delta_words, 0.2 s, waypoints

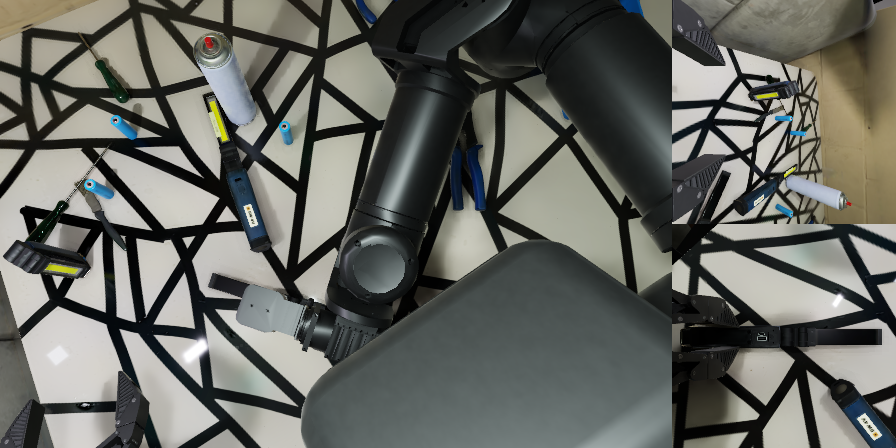R 8 774 -17, 0 100 0, 30 0 95, 27. L -326 652 -86, -25 59 77, 95 1 30, 108. Camera 819, 0 98 18, 100 0 0

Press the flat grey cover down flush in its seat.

R up 9 tipaway 0 open 1
